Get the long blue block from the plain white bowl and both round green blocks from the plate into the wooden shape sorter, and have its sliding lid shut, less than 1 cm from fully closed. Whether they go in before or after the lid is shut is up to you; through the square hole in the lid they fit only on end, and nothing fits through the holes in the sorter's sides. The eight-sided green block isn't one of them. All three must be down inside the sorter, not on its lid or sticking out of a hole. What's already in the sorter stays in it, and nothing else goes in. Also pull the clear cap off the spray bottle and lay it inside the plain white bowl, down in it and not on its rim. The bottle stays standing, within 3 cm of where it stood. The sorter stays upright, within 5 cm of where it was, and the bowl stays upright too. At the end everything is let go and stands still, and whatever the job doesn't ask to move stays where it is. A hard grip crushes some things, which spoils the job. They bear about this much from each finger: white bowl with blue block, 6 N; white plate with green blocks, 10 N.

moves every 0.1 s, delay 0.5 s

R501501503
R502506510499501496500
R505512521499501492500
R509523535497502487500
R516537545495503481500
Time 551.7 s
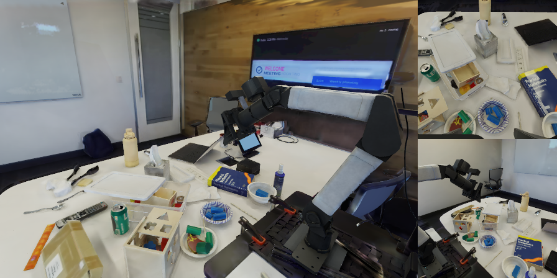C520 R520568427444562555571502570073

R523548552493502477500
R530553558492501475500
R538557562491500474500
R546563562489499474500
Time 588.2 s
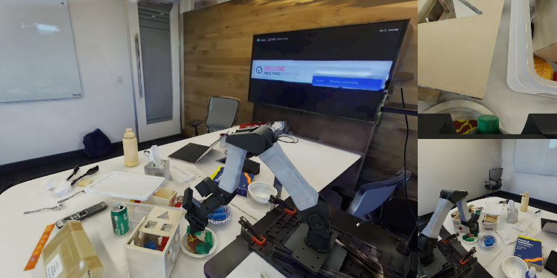C520 R485666416431572507501491600027

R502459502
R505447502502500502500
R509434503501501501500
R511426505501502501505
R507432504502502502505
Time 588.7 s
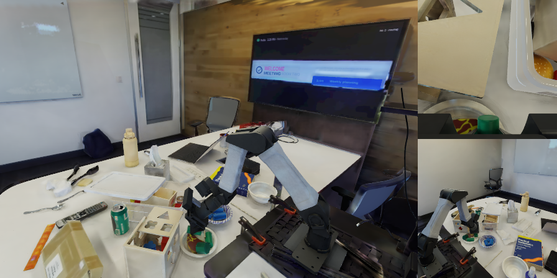C520 R486665416432573508502491600027

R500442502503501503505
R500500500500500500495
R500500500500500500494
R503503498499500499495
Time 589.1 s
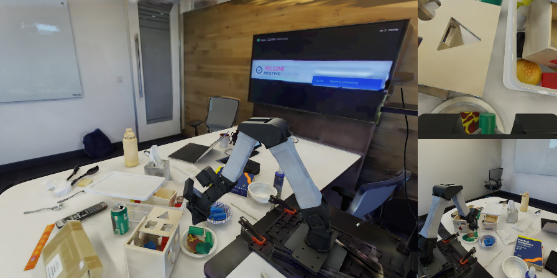C520 R489649415435576507503493600021

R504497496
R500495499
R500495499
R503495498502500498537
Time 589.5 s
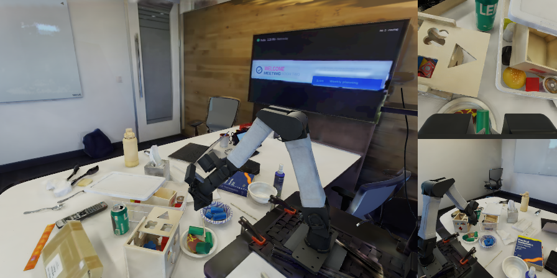C520 R489641416435575509504492600000

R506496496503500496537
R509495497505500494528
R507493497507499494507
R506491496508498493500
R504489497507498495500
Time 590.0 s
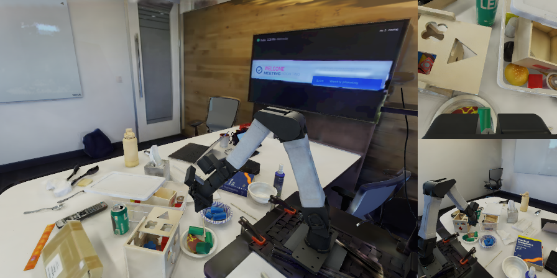C520 R490641416436577508504493600009

R503487498508498496500
R502486499508499496500
R500486499507498498500
R498487500505498500500
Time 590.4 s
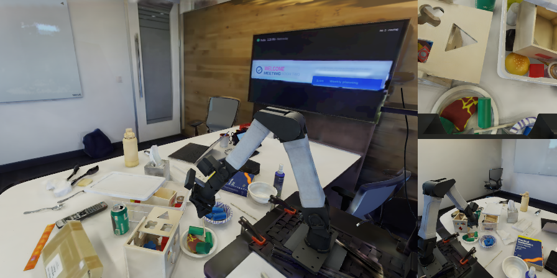C520 R494644414444582510504490599038

R496487502504499502500
R496488501503499502500
R496487500502498502500
R495488499502498502500
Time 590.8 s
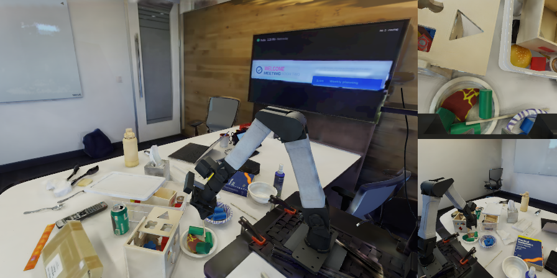C520 R497644413450586514502485599038

R495489499502498503500
R496494499
R499498499
hold
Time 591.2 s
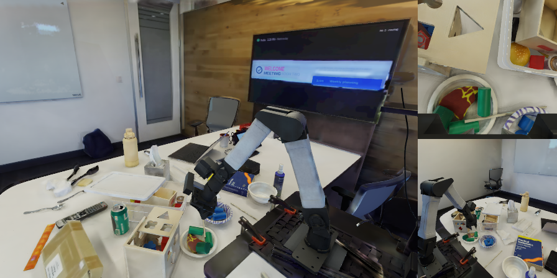C520 R497643414451586515502484599038

R501501499
R501502498
R501502498
R502502498
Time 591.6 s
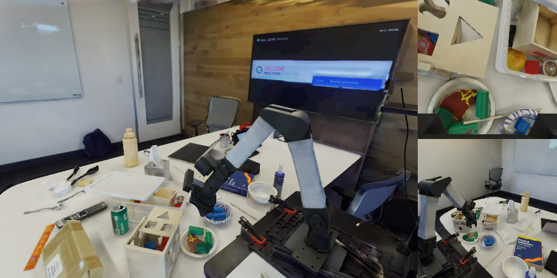C520 R496640414449584516501482598038

R502502498
R502502499
R502502499
R502502499
hold
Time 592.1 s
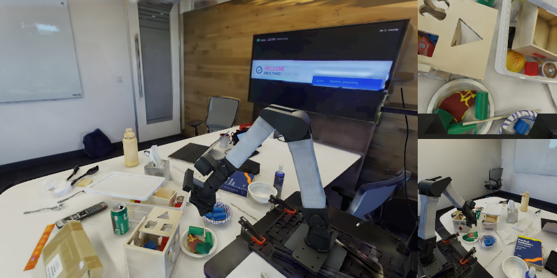C520 R495640414448584516501481598038

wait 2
R495509504500501502500
R490519507500501504500
R490532507499500504500
R497545502496500501500
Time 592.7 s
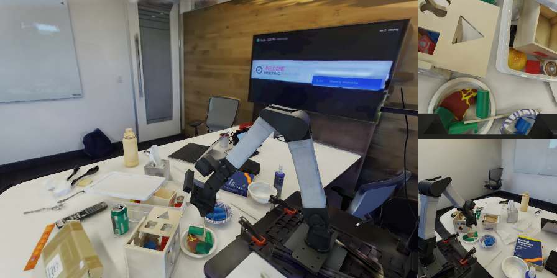C520 R496641414449584516501482598038

R501546499495500500500
R501539497495499500500
R503531498495500499500
R504528498495500499500
R504526498495500499500
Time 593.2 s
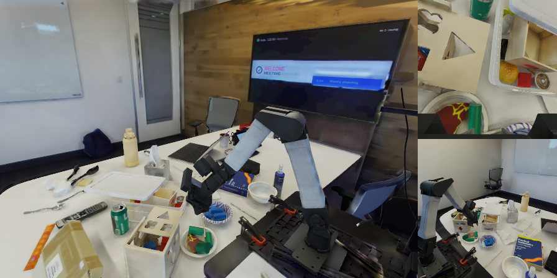C520 R489644417441578520503477597038

R505525499495500499500
R506525499495501499500
R505525500496501499500
R506525500496501499500
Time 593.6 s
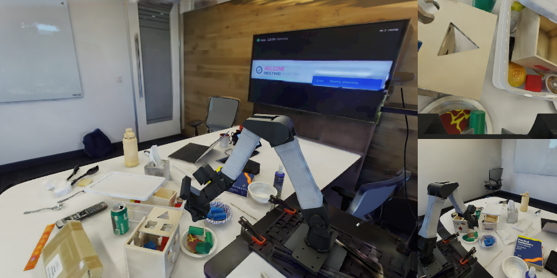C520 R488650417438576519502478597038

R507525499495501499500
R508522499495501498500
R509520498495501497500
R509518499496501497500
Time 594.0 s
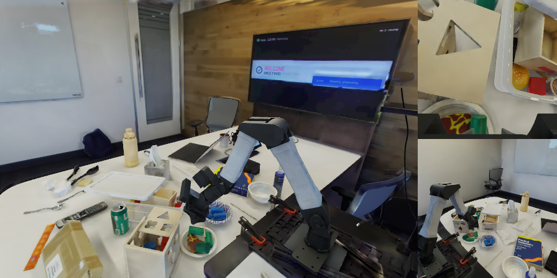C520 R486653417436575518502478597038

R509517499496501497500
R509517499496501497500
R509517499496501497500
R507514499496501498500
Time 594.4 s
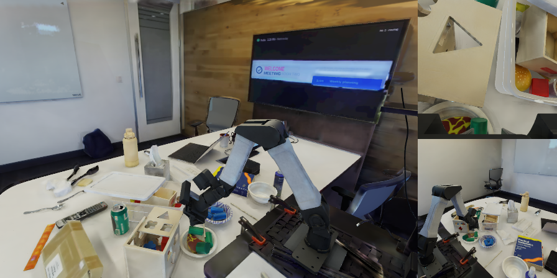C520 R486655417435574518501478597038

R503506500
hold
hold
hold
hold
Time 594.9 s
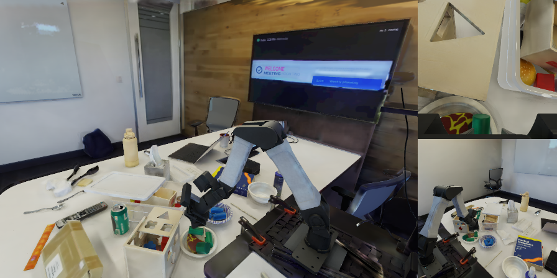C520 R488659417437576516501480598038

hold
hold
R499499501
hold
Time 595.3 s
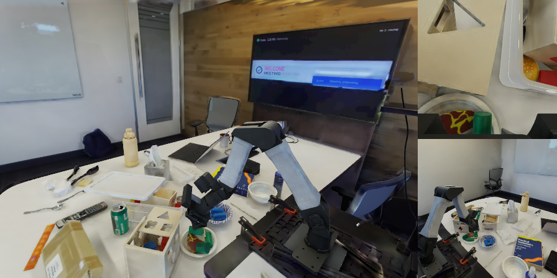C520 R488659417437576515501481598038

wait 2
R499505500
R499510499
R499513498
R499511497
R498505498
R497504499
R497505499
R499508498
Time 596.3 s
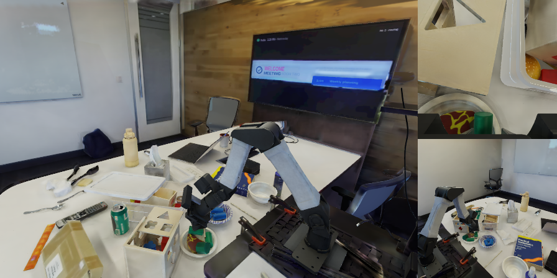C520 R489662416438577515502482598038

R499509498
R499505499
R499503499
R499503498
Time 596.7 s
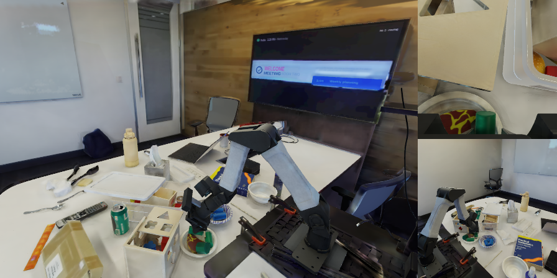C520 R489664416437577515502482598038

R499503498
R499503498
R500503499
R501503499
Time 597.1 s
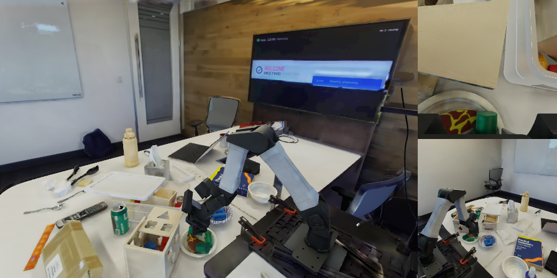C520 R489666416437576515502482598038

R501503499
R501503499
R501503499
R501503499
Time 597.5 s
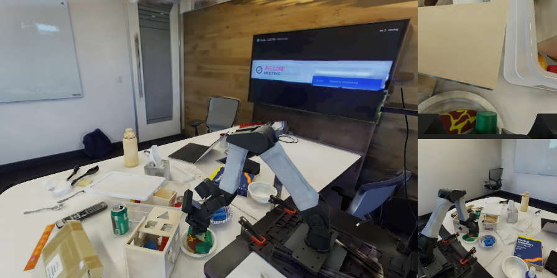C520 R488666416437576515502482598038

R502503499
R502503499
R504502501
R507502502
R507501502
R506503500
R506505500
R506505500
R506505500
R507504500
R507504500
R507504499
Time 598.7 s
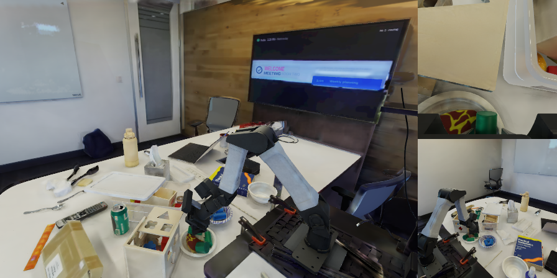C520 R488666417436575516502482598038

R507504500
R507504499
R506504499
R506504499
R506504499
R506504499
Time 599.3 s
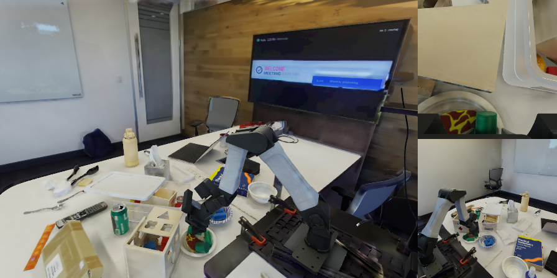C520 R488666417436575516502482598038

R505504498
R505504498
R504503498
R504503498
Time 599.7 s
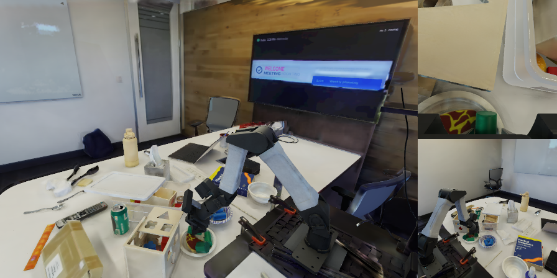C520 R488666417436575515502482598038

R504502498
R503502498
R503502498
R503502498
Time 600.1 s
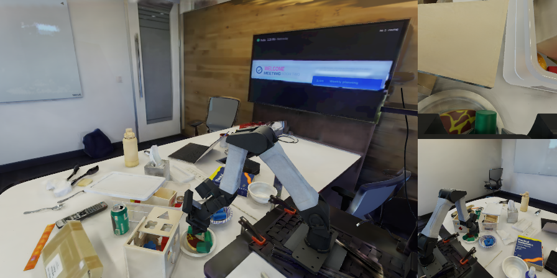C520 R488666417436575515501482598038

R503502498
R503502499
R503502499
R502502499
R502502498
R502501499
R502501499
R502501499
R502501499
R502501499
R502501499
R501501499
R501501499
R502501499500501499495
R502501499500501499495
R501501499500501500490
R489491505502500504490
R489491504501500504490
R489491504501500504490
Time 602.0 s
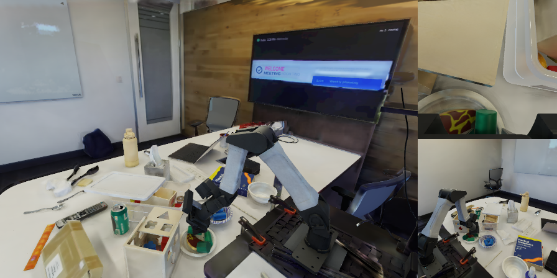C520 R489666417436575515501482598034

R489491504501500504495
R490492504501500503495
R487484505502500505495
R484477507503500506505
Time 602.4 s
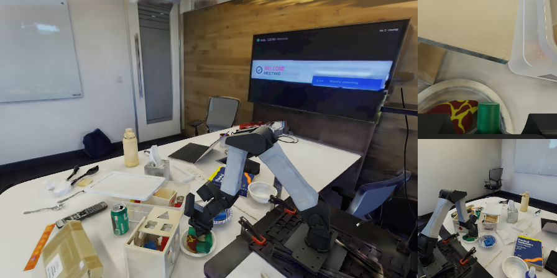C520 R492669415439578515501483598028

R486473505502500505500
R487469502502499505500
R486457503502499505500
R485447503503499506500
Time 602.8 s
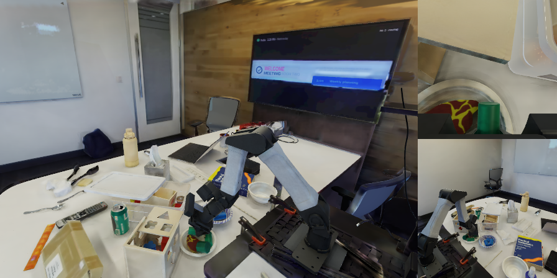C520 R492669415439578515501483598027

R489433505503500506500
R494424507503501506500
R493427508503501506500
R490434511504501508500
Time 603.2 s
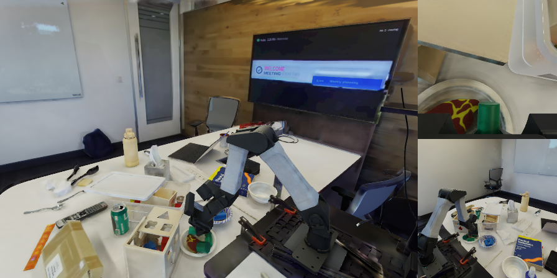C520 R492667415440579514501484599027

R489442511504501508500
R488443513504501508500
R483431506503501507500
R480419498502502506500
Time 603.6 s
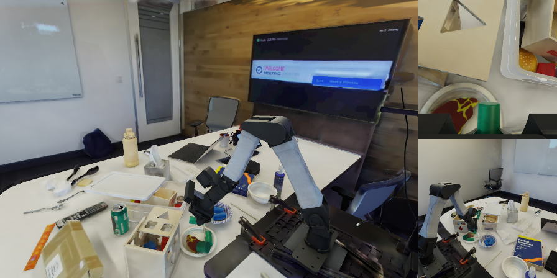C520 R493649415441579514501484599027

R478431500503502508500
R470448490502503507500
R470468476498504501500
R473478469496505498500
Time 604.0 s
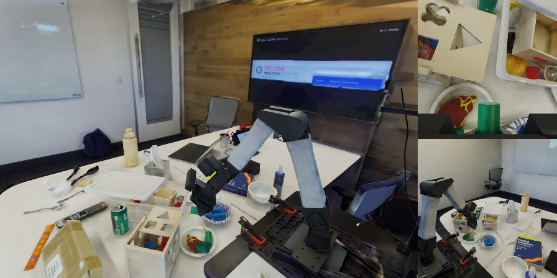C520 R495639414443581513502486599027

R467481470497506500500
R467487471496508499500
R468492469496508498500
R467492467495508498500
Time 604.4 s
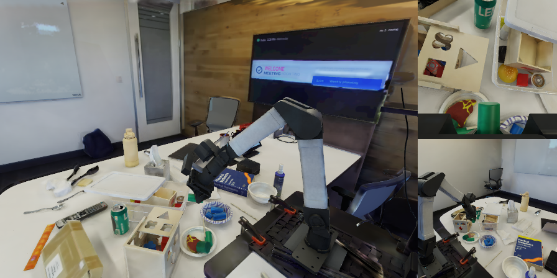C520 R491626411445583513504487599027

R466490467495508498500
R465489468496508499500
R466489469496508500500
R470490471496507500500
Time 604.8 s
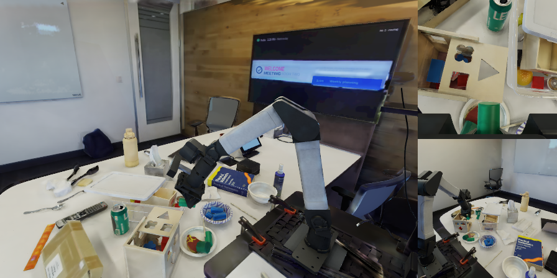C520 R483624400451587511508492599027

R474490475496507500500
R476490479497506501500
R479491482498504502500
R483491487499503503500
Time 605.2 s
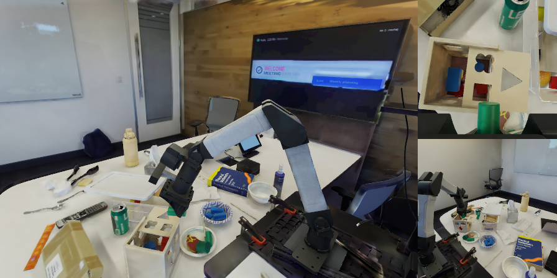C520 R476624390458590510512495599027

R487492488499502502500
R488493489498502501500
R488494488
R487494487498501501500
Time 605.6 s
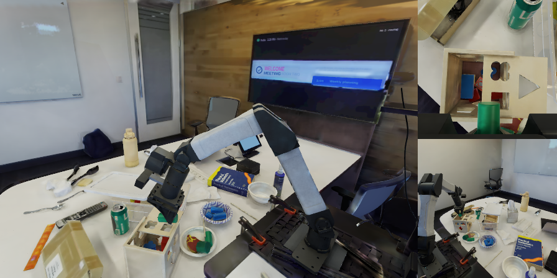C520 R470624383462592509518498598027

R488494487
R487494487498501501500
R488493489
R489492491
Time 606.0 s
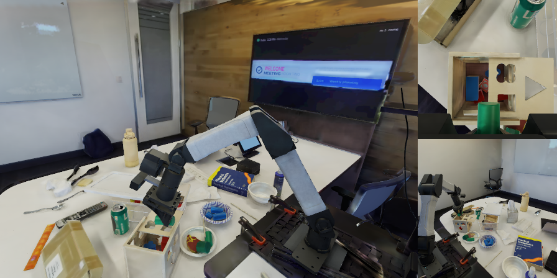C520 R468624380464593509521499598027

R490492493500500503500
R492492495500499503500
R492492495500499503500
R492492495500499503500
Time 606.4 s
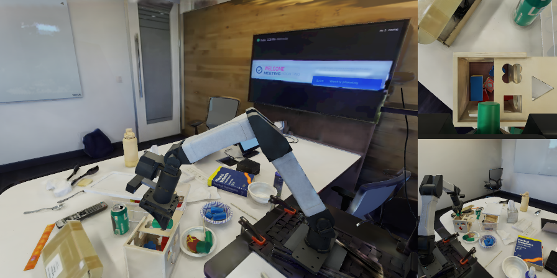C520 R467625378467594508522500598027

R492492495500499503500
R493493496500499503500
R495495497
R497497499
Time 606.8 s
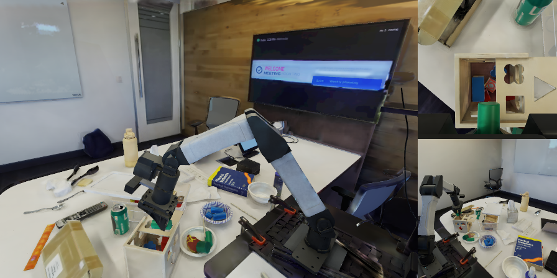C520 R466625377467594508523500597027

R498497500
R498497500
R499498500
R499498500
R499498500
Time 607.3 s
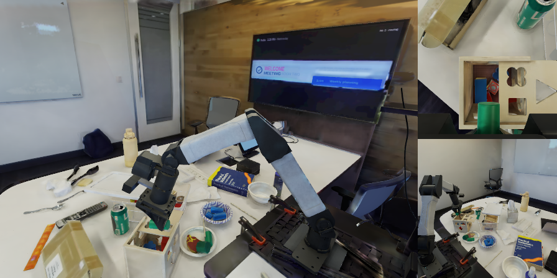C520 R465624376465593507522500598027

R499498500
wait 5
R488505500499500504500
R477511500499500508500
R471522501499500509500
R475535501499500506500
R481543500499500503500
R492535499
R499532500499500497500
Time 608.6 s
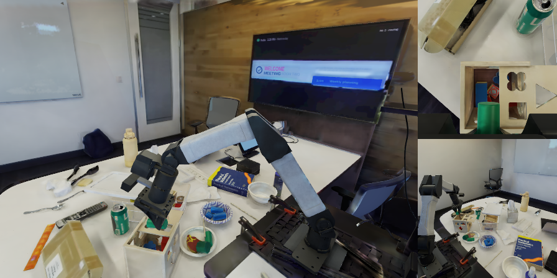C520 R460622376458590508522501598027

R500530501500500497500
R499531502
R502531502501500496500
R502528502501499497500
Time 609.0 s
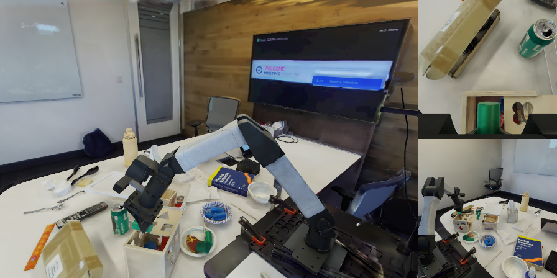C520 R450630377449585509522503597027

R502522502
R505524502501499496500
R508526502501500495500
R508529502501500494500
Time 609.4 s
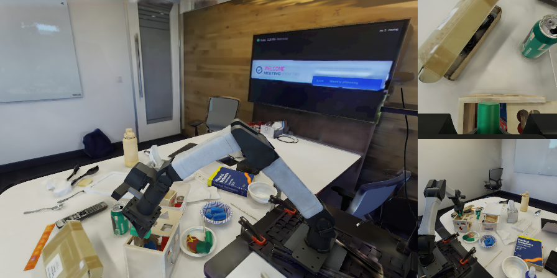C520 R448635377448585509522503597027

R510531502501500493500
R510532502501500493500
R511530502501499493500
R511529502501499493500
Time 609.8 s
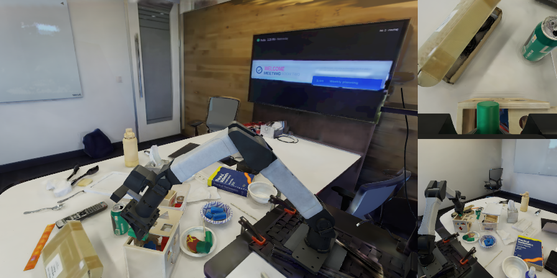C520 R446636378446584509522503597027

R511527502501500494500
R511527502501500494500
R512527502501500493500
R512527502501500493500
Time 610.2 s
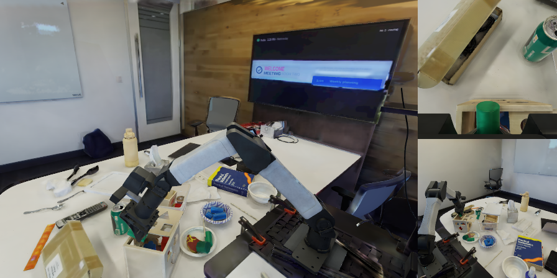C520 R446637378446584509522503597027

R512526502501500493500
R513526501501499493500
R513526501501499493500
R513524501501499494500
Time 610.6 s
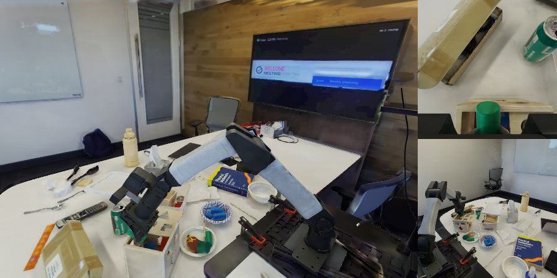C520 R446637378446583509522503597027

R510516501501500495500
R506504501
R500493501
R500492500
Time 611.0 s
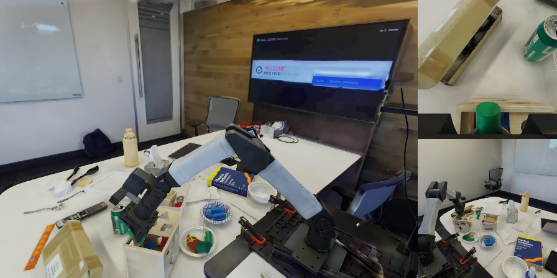C520 R446640378447584510522503597027

R500493500
R500493500
R500493500
R500493500
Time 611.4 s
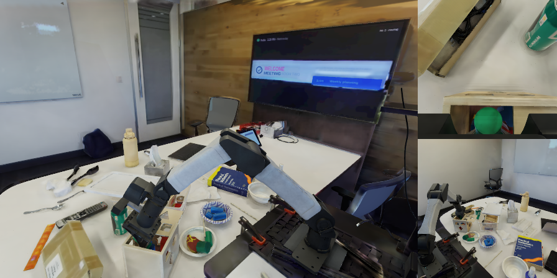C520 R449646378452587511522501598027

R500493500
R499493500
R498493500
R497493500
R497494500
R496494500
R496494500
R496494500
